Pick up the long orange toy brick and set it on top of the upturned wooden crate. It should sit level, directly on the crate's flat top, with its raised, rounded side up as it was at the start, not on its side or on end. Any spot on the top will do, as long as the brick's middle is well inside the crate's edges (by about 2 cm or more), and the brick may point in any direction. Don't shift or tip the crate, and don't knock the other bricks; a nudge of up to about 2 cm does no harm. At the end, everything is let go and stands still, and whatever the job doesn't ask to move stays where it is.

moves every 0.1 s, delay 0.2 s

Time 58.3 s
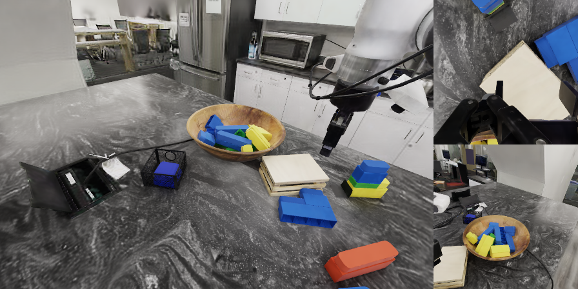C536 R574572346504600504440505420066e671473283

R511500452498480501500
R511501451498479501500
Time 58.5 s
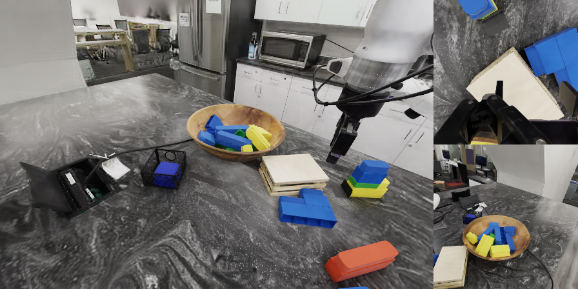C536 R574572339503600504448505414066e674473282

R511502455498482501500
R511503453498481501500
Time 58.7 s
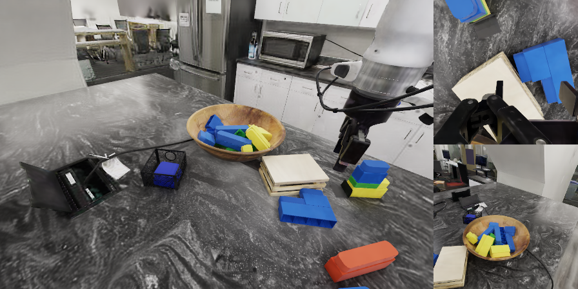C536 R575572333503600503457504410066e678474281

R511504452498480501500
R510504457498481501500
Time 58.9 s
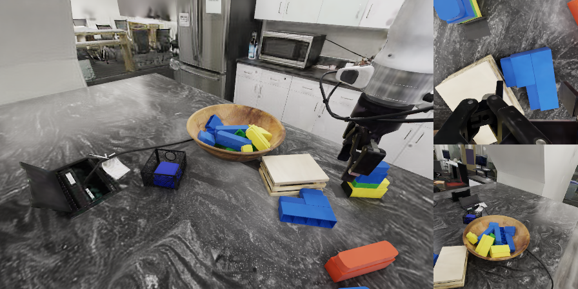C536 R575572326502600503466504406066e681475281

R510506455498480501500
R510507455498480501500
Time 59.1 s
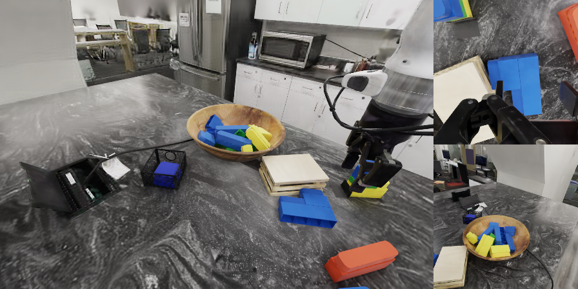C536 R575573320502600502475503403066e684476280

R509508459498481501500
R509510464499482501500
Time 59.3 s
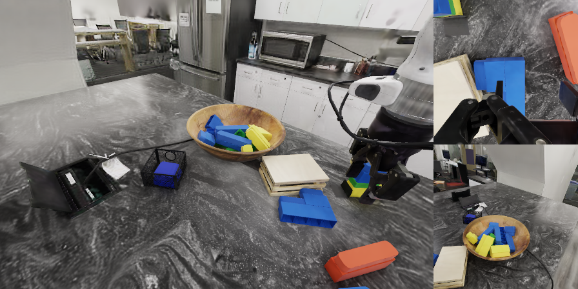C536 R575574314502600502485502401066e686477281

R507510470499484501500
R506511475499485502500
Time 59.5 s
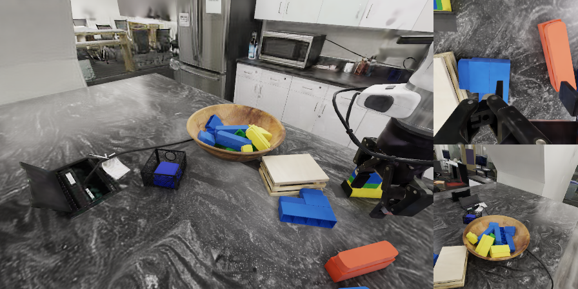C536 R576576306502600501496501400066e688478282

R504510480499487502500
R503508485499490503500
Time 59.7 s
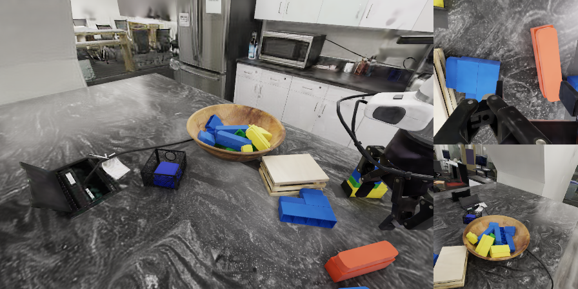C536 R577577303503600501502501400066e689478283

R503508489499492503500
R503508491499492503500
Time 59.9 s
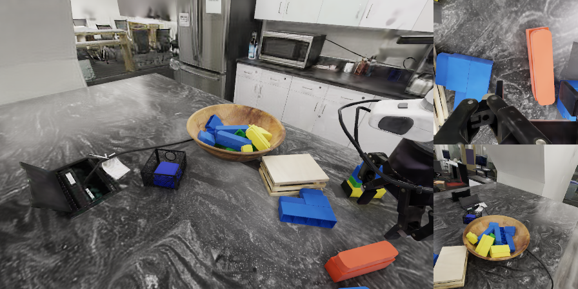C536 R577578300503600501508501400066e689478283

R503509493499493502500
R503509493499493502500
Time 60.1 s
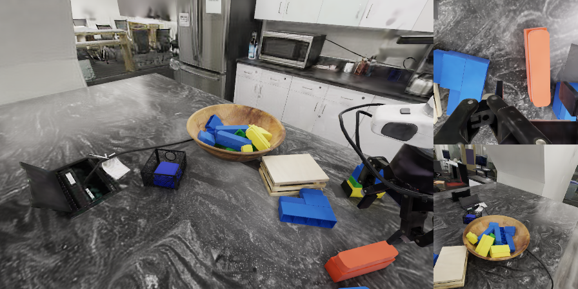C536 R577579299502600501512501401066e689478284

R502510493498493502500
R501508494498494502500
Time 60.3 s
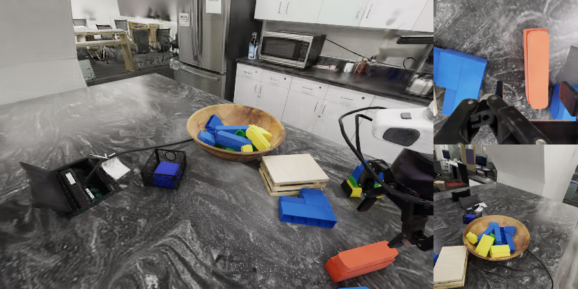C536 R577581298502600501515501401066e689478284

R501506495499496502500
R501504496499497502500
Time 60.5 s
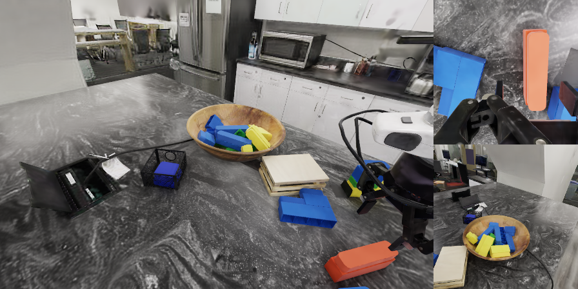C536 R577582298502600501518501402066e689478284

R501503497
R501502498
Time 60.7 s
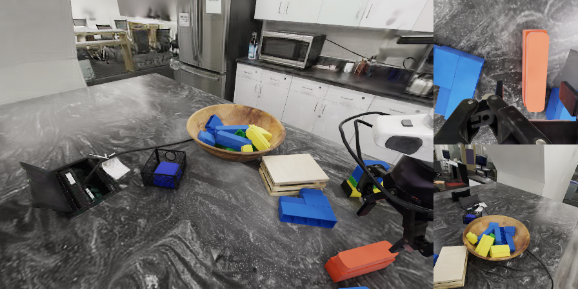C536 R577582297501600501520501402066e690478285

R501502498
R501501498
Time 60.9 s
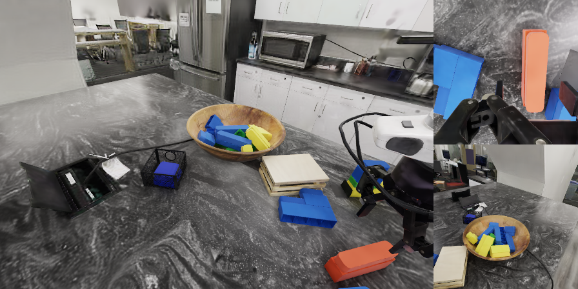C536 R577583297501600501520501402066e690478285

hold
hold
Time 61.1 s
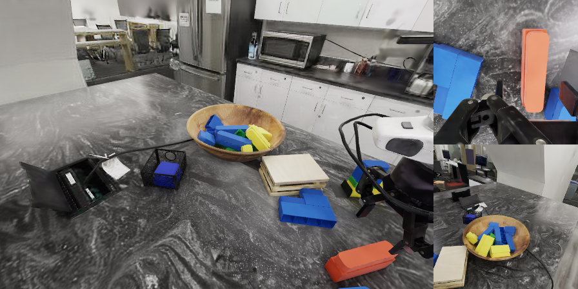C536 R577583297501600500521500402066e690478285

hold
hold
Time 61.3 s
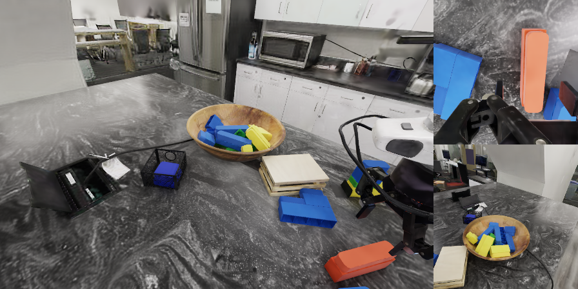C536 R577583297500600500521500402066e690478285

hold
hold
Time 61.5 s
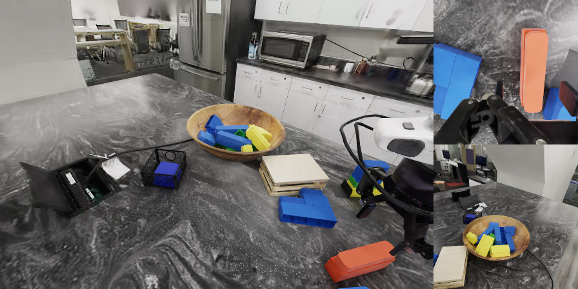C536 R577583297500600500521500402066e691478285

hold
hold
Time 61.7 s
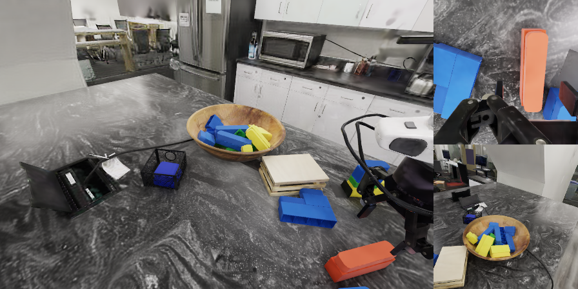C536 R578583297500600500521500402066e691479284

hold
R499510496
R498519491
R498532491500499499500
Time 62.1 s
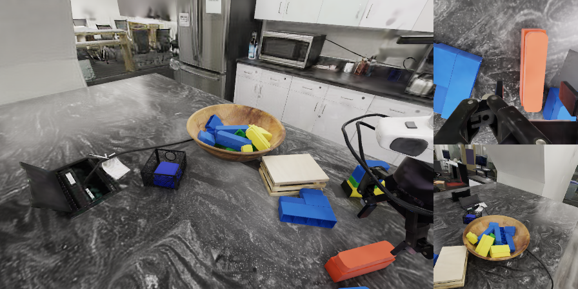C536 R578583297499600500521500402066e691479284

R498538492
R498535495
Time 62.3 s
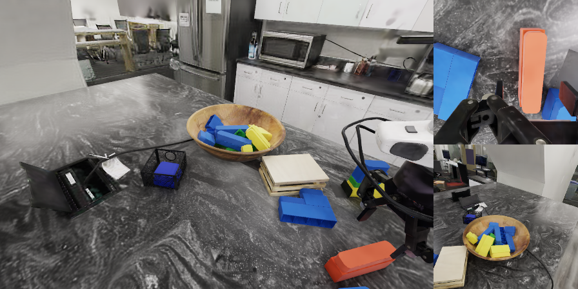C536 R578585295499600500522500402066e690478285

R498532497
R497527498
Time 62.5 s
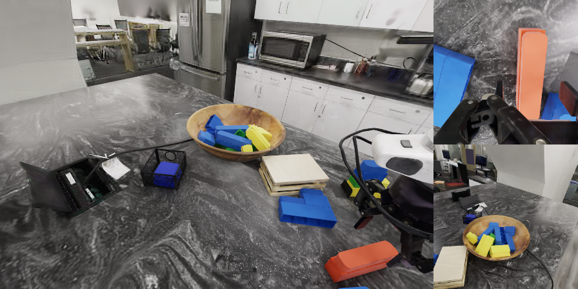C536 R578590294499600500523500403066e688477285

R497523498
R497520498
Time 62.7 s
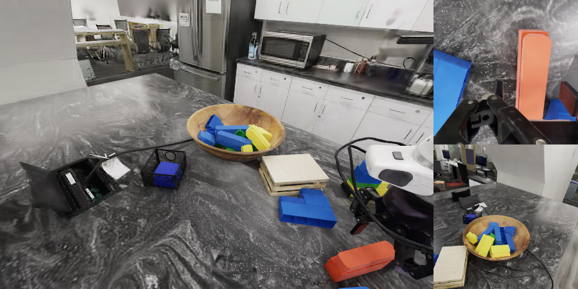C536 R578595294499600500523500403066e685476286

R498515498
R498513498
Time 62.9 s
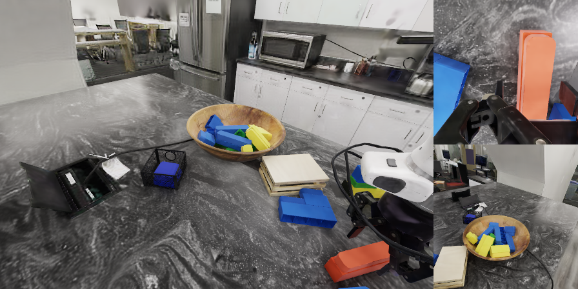C536 R578598294499600500523500403066e682475286

R498512498
R498512498
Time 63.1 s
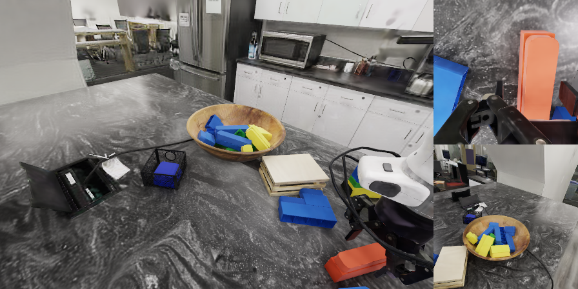C536 R578600294500600500523500403066e681475286

R498511498
R498510498
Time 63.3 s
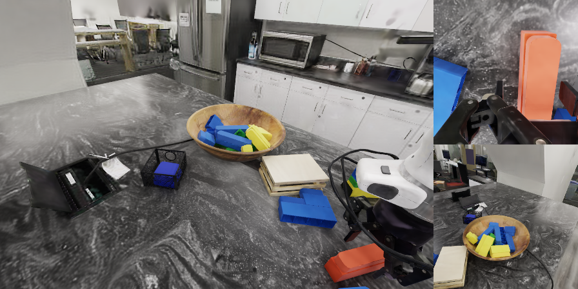C536 R578601294499600500523500403066e679474286

R498510498
R498508498500500499460
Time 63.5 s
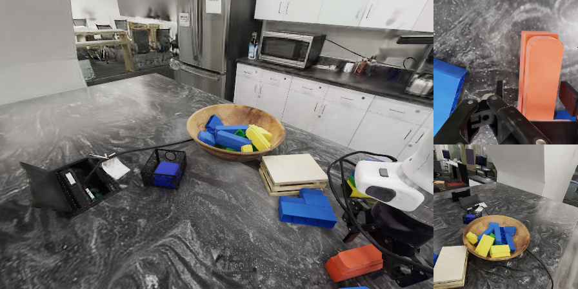C536 R578602294499600500523500403066e678474286

R498506498500500499460
R498504498500500499460
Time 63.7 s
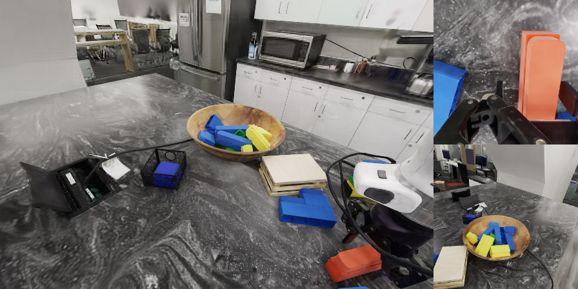C536 R577603294499600500523500403065e677474287

R498503498500500499460
R498502498500500499460
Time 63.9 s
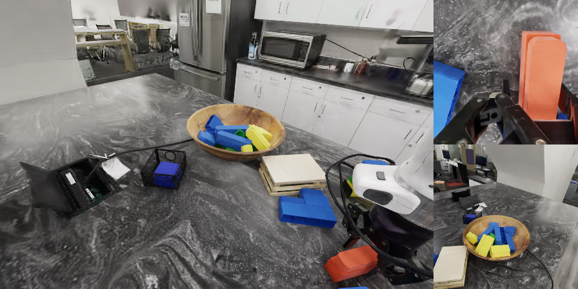C536 R578604294500600500523500403048e677473287

R498502498500501499467
R499502498500501499471
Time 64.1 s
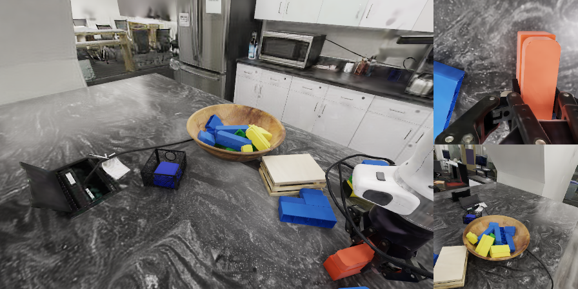C536 R577604294500600500523500403031e677473287

R499502499500501499471
R499502499500501499471
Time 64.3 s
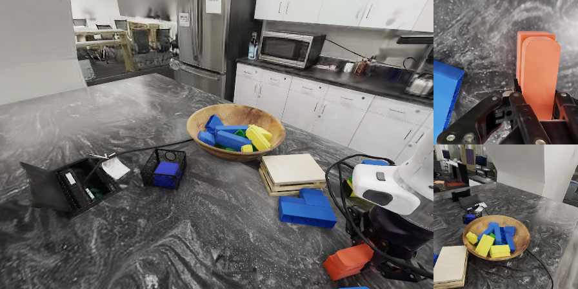C536 R577604294500600500523500403029e676473287

R500502499
R500502499
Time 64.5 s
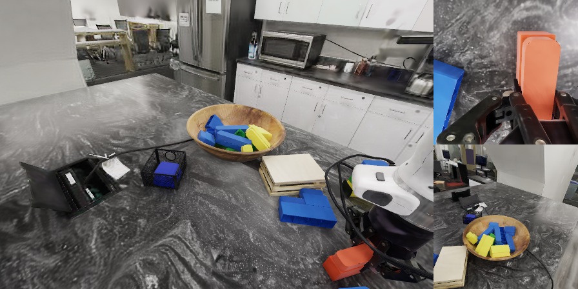C536 R577604294500600500523500403029e676473287

R501502500
R501502500
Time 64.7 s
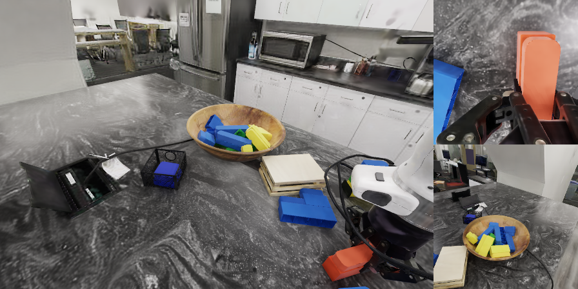C536 R577604294500600500523500403029e676473287

R501502500
R501502500
R501502500
R501502500
R501502500
R501502500
R502502500
R502502500
R502492500
R502482500
R501463501
R501446501
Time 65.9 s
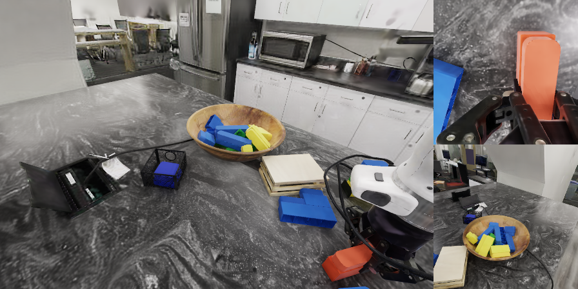C536 R577604294500600500523500403029e676473287

R499432514
R498426528
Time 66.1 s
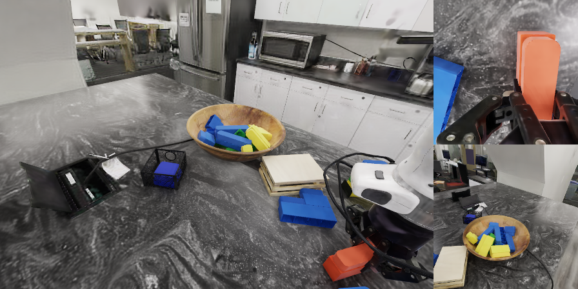C536 R576599293501600499523499403029e678474286

R498441543
R497459553
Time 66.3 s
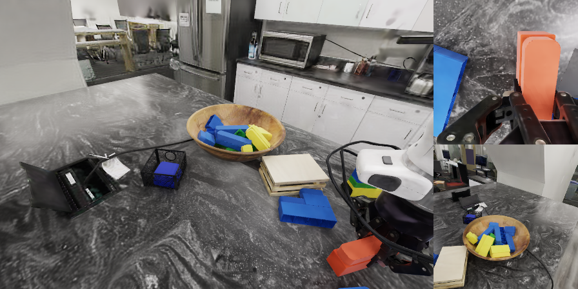C536 R574590294501600499522499403029e682475286

R497475556
R500486543
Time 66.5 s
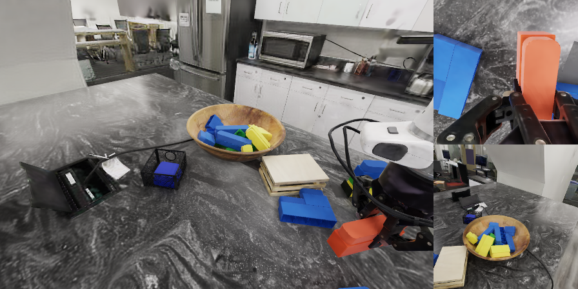C536 R573582300499600499521499402029e685476286

R498491542
R496493545501498498490
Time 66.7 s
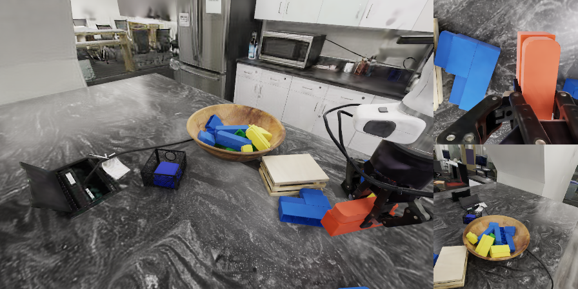C536 R572581305498600499521499402029e685476286

R494494552
R495494543
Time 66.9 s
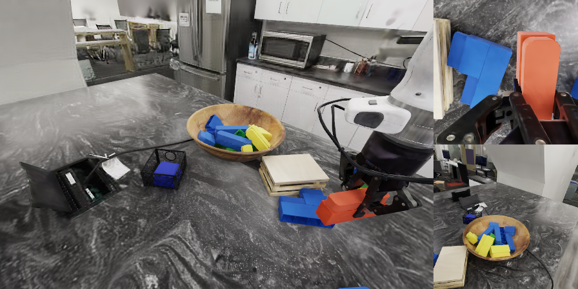C536 R571580310499600499521499402029e683475286

R494495545
R492495547
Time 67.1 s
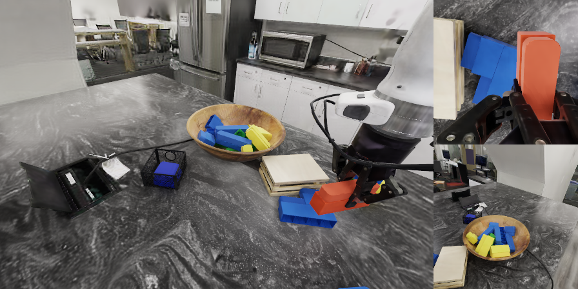C536 R570580317499600499521499402029e679474287

R490495554
R493495545
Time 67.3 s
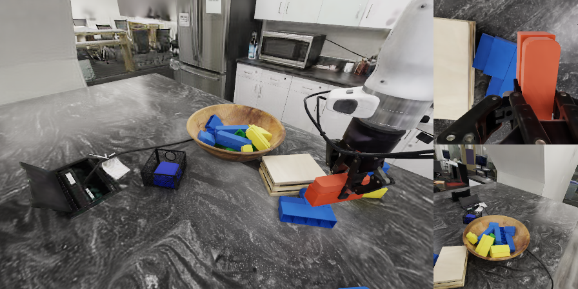C536 R569580321500600498521499402029e677473288

R492496546
R491496548
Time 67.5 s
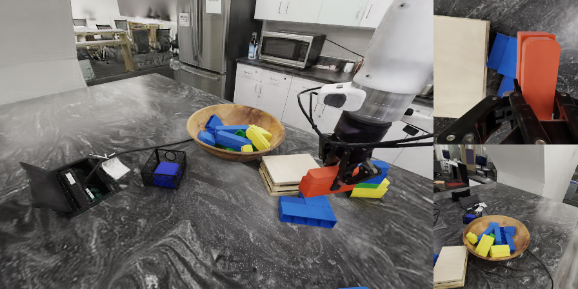C536 R567580328500600498521498402029e673472289

R490495554
R494495545
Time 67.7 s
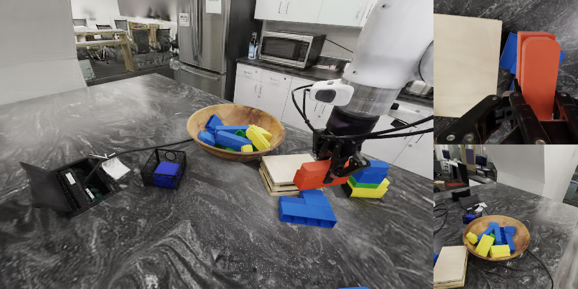C536 R566580333500600498521498402029e670472291

R494499543
R495501539
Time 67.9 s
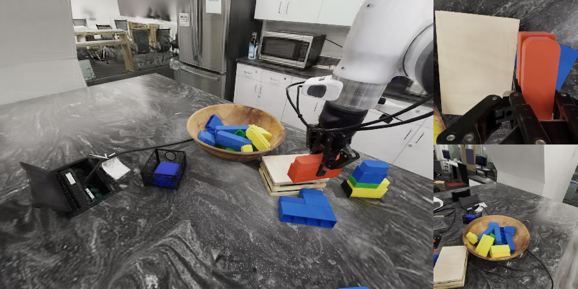C536 R565580338499600498521498402029e667471292

R496502538
R497502536
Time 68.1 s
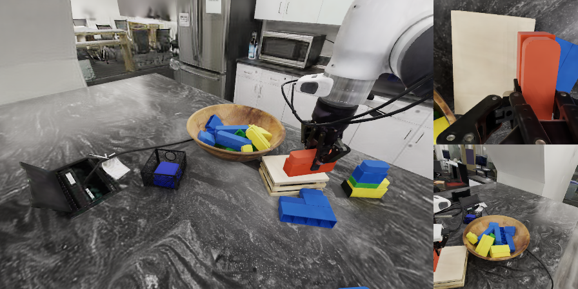C536 R563581342500600498521498402029e664471294

R499501531
R501502525
